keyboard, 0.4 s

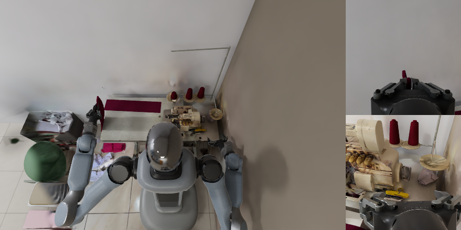R 317 1197 487, -20 57 80, 97 -3 26, 103. L -498 985 622, -7 16 98, 97 25 3, 10. Camera 1378, 1 88 48, 100 -1 0

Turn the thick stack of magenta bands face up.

L> d38 f26 w6 l3 x10
